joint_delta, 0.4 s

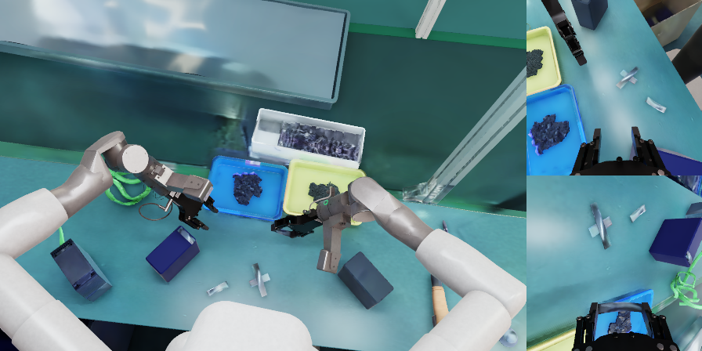R joints 82 45 -104 -88 -25 -50 24, 393 -55 122, -10 63 -77, -2 77 63, 59. L joints -102 56 117 -93 -48 -2 -66, 381 139 197, -20 -62 -76, -94 33 -2, 42. Camera 19 -13 1245, 42 3 -91, 10 -99 2

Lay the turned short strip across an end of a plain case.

R383552582554465452206481 L655490457593243397526499
